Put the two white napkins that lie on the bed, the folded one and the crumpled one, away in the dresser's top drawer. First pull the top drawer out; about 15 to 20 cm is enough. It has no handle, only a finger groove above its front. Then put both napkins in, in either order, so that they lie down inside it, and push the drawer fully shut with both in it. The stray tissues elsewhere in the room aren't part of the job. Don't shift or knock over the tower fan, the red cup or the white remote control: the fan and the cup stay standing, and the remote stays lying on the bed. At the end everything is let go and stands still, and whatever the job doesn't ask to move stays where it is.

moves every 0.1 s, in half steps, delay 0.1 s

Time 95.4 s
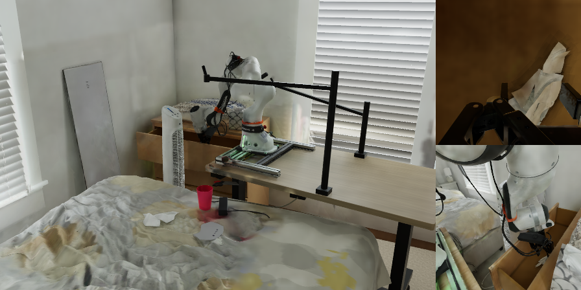C520 R485765961523593528461535415062e543613925

R525328472492498493500e528348427
R528322462491498495500
R528316448487496496500
R532312436484494497500
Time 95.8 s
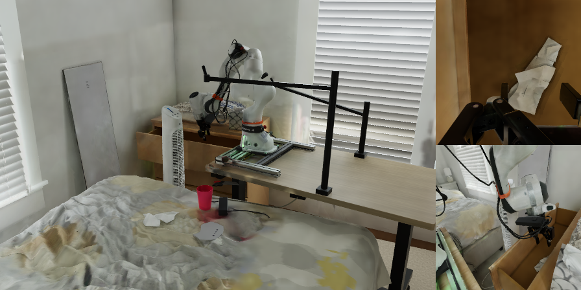C520 R486741958524594525459533415062e546593916

R529324411477488493500
R525336388470484487500e510364348
R517360365465478479527e489388355
R510374355462474472527
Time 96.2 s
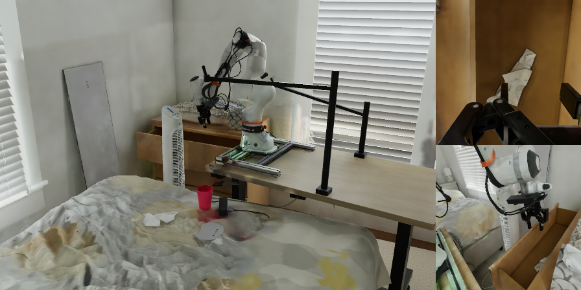C520 R486717945525596514461523411064e550574900

R503390351461470470524
R497402351457468470514
R492408353454468472505
R485412356452470473500e477480451
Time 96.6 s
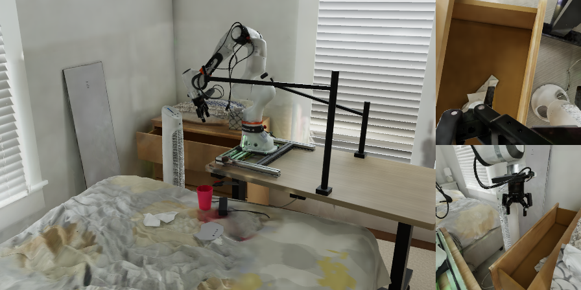C520 R486702922539592500474511404089e545564884

R476414351451472477500e477486464
R467412346451472481500
R457418337454472486500
R453424329457472489500
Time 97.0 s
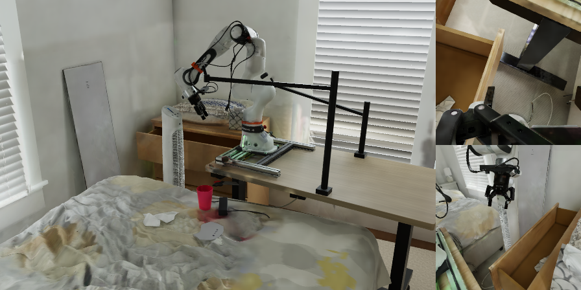C520 R486692898552584487485494401089e541562878

R450436324462474495500
R449444322465476500500
R448456317467480505500
R451466316471482508500
